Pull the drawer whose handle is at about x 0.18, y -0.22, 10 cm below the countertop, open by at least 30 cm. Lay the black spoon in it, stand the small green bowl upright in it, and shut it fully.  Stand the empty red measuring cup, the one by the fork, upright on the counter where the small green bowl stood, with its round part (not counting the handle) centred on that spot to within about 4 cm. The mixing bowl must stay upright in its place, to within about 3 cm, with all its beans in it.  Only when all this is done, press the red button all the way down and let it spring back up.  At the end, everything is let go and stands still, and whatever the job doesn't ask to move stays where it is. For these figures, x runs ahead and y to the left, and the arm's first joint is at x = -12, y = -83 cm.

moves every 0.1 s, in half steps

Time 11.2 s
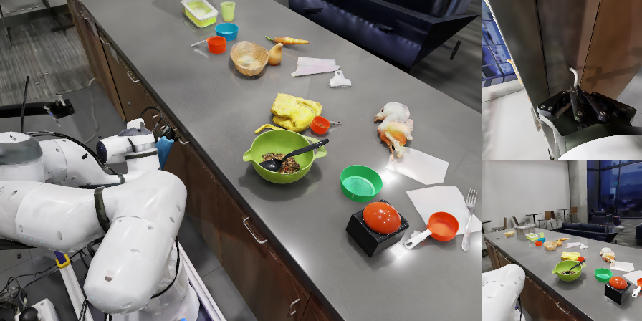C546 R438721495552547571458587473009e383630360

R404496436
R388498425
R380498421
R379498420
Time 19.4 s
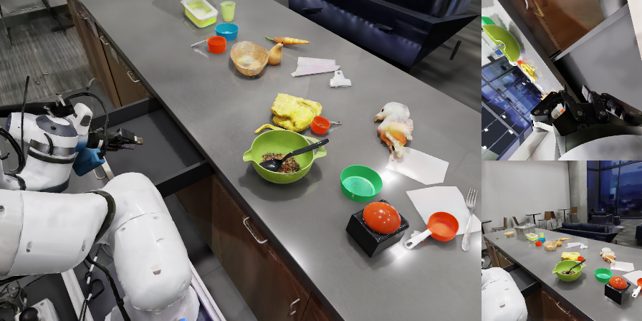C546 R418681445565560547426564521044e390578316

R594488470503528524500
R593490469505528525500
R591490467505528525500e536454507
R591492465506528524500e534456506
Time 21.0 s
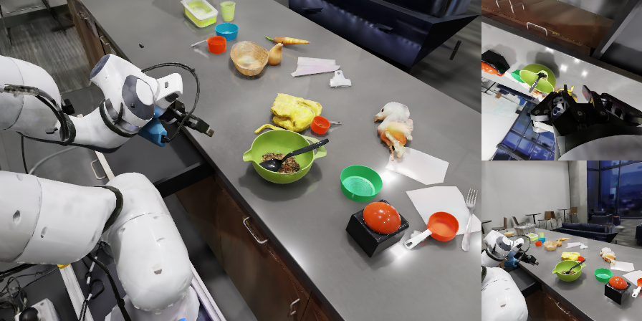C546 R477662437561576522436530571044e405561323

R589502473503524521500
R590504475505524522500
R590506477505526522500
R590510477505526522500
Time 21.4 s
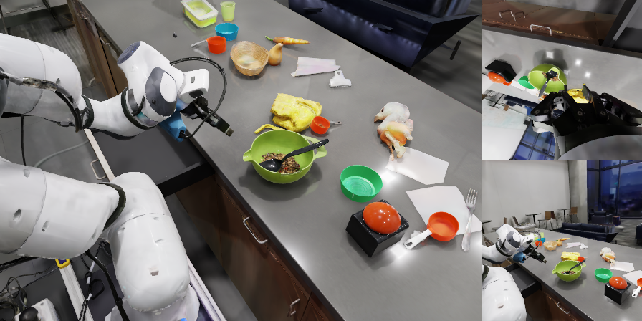C546 R490659435557580518444523579044e409558326

R591512480505526522500
R590514485505524522500
R589514489505524522500
R587516490505524522500
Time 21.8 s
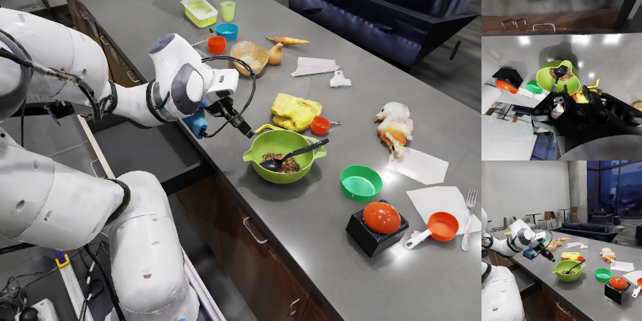C546 R507657431553584513455515588044e416554333

R587518493506524524500
R588520496506524524500
R588522496506524524500
R582526496506524524500
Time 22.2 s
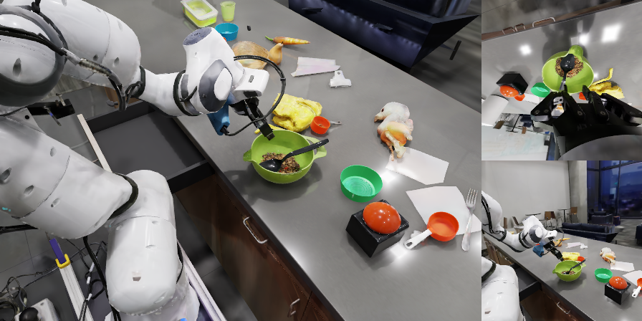C546 R521657429547588509467508594044e424550340

R572526499506520521500
R558526500504516520500
R546524502503512515500
R534524503502510513500
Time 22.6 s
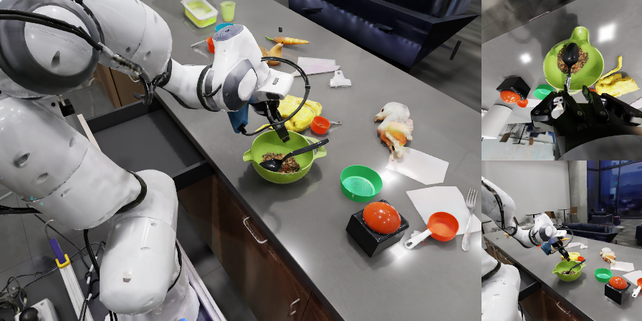C546 R531657429542591508476502597044e434547345

R527522502499506510500
R517522502499504507500
R513520500498504506500
R511520499498504506500
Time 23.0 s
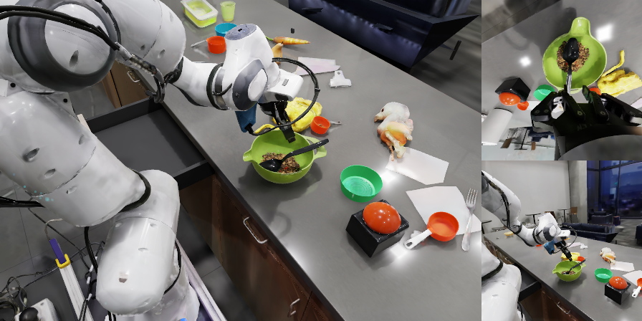C546 R535658429539592509479500598044e438546346

R514520499498504506500
R515520497498504506500
R515520497498504506500
R508520499496504505500
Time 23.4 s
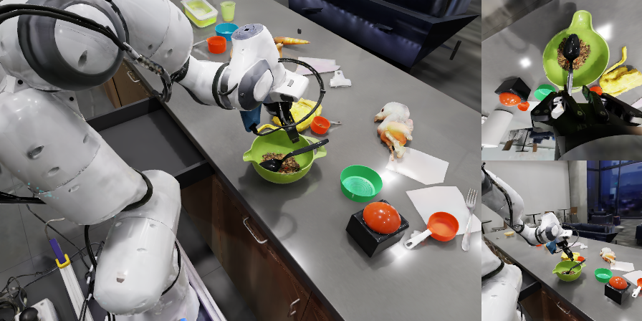C546 R538658428538592509481499598044e441546347

R503518500496502505500
R497518500
R496518499
R497518497
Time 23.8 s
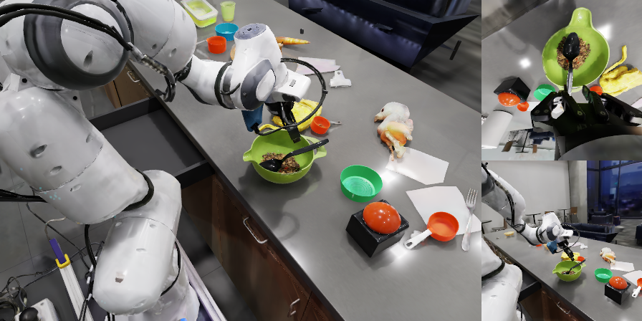C546 R538658429538592509481499598044e442546347

R495518496
R497516497
R497510497
R498506499
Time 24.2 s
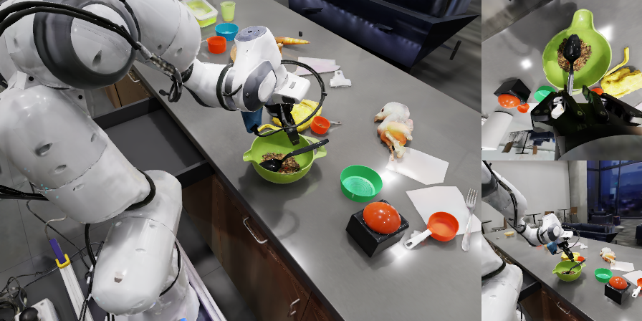C546 R538660428537593507481500598044e444545348

hold
hold
hold
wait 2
R511526499
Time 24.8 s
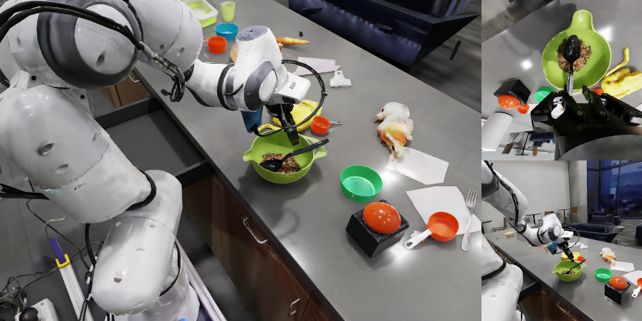C546 R538661429536593507481500598044e445545348

R523554501
R530576505
R529578512506498502500
R527570518509498505500
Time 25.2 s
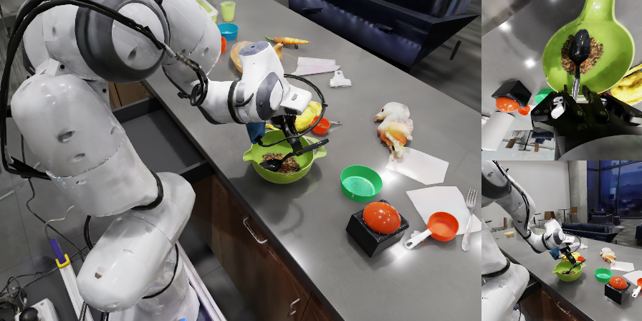C546 R542671427539592502482505598044e453546353

R517546520510498506500
R510526519510498503500
R504510517509498502500
R497506513506498500500
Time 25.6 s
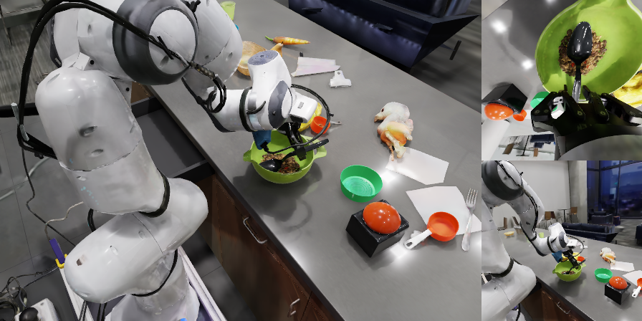C546 R544675428537593505482502598044e461546354

R495504509
R495502506
R498502506504498498460
R499502504504498498460
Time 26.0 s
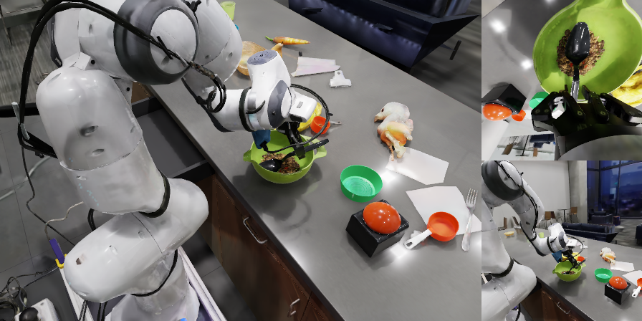C546 R544675429537593506482501598036e461546355

R499504502503498500460
R497506497500498500469
R497506495500498500479
R497506495500498500480
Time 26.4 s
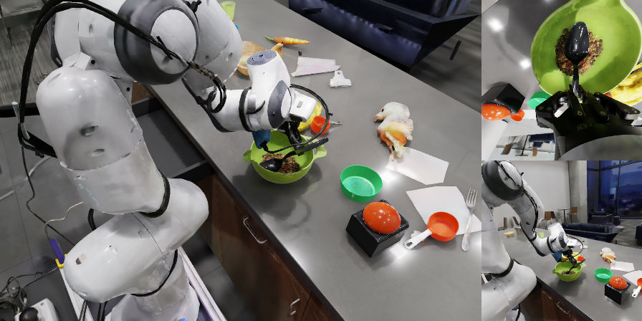C546 R544675430537593507481500598020e461546355

R497506495500500500480
R498506493499500502480
R497506492
R497506492
R497506492
R498506493
R497482495
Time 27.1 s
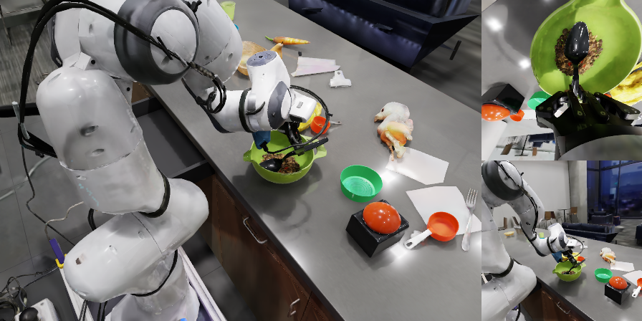C546 R544675430537592508481499598020e461546354

R494462492
R491434495e460488461
R487424510e448490466
R477410520
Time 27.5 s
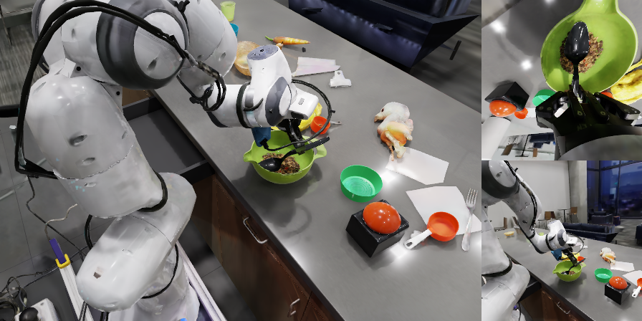C546 R543670427535593507481500598020e457545350

R472398523
R464390527
R457388529500498494490
R465412525500498494490
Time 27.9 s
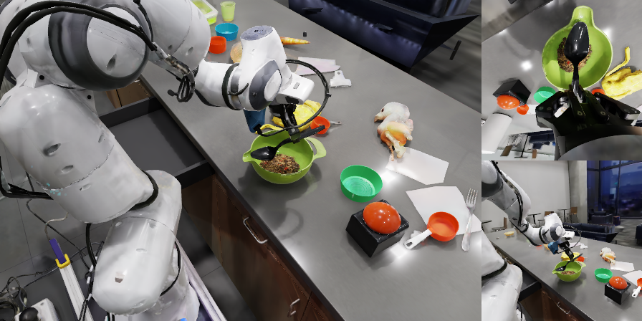C546 R538660429535593507481500598020e447545347

R479436519
R491456513
R497470510
R498476511
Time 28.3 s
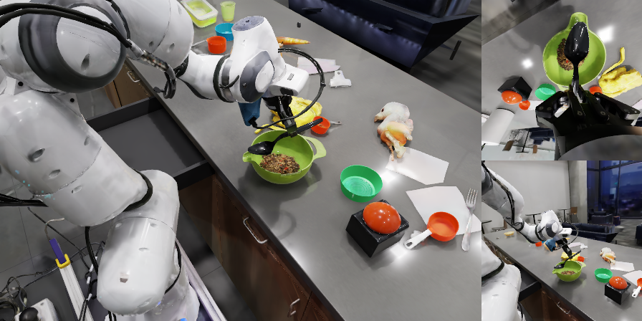C546 R537655429537593506481501598020e441545346

R497478513
R495482515
R497488510
R498494506
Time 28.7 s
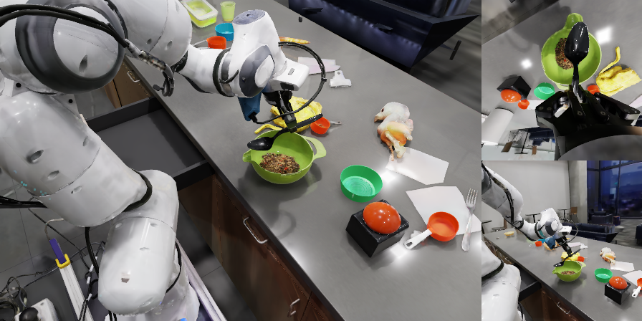C546 R536653431536593507480500598020e441545345

hold
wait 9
R471504507499498502490
R441504513498494506490
R415502519495490509490
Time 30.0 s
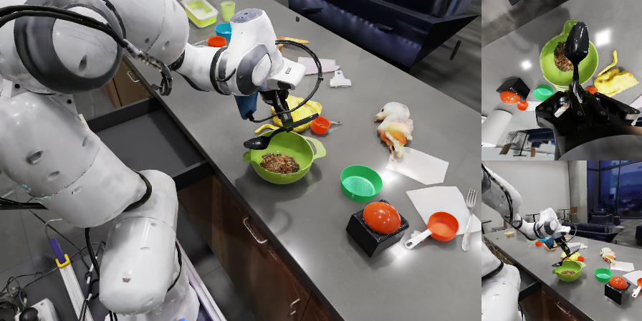C546 R532653432534594507479500598020e440545344

R402500522495488509490
R404496520495488509490
R406494517495488509490
R409496517495488509490
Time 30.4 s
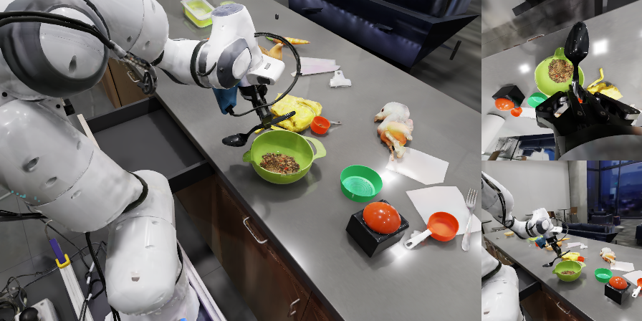C546 R517654436528596506473502596020e436546342

R409498517495488509490
R409500520495488509490
R409504520494488510490
R408508521495488512490
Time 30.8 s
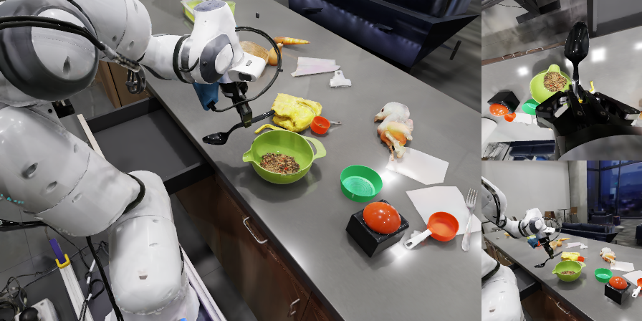C546 R502655438523597505467503594020e433546339

R408512524495488512490
R407518526495488512490
R405522524495488512490
R406526527494488513490
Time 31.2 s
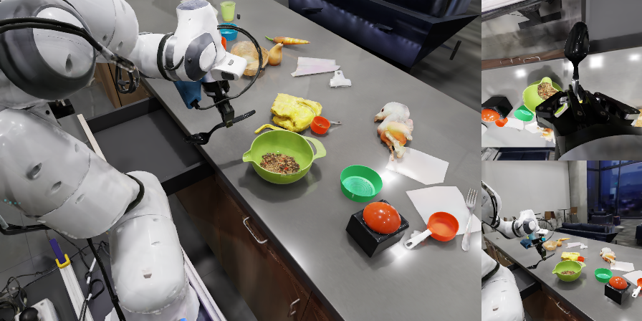C546 R489657441518598503460504592020e432546338

R406532527495490515490
R404536529494492516490
R404540529496492517490
R404542529496494517490
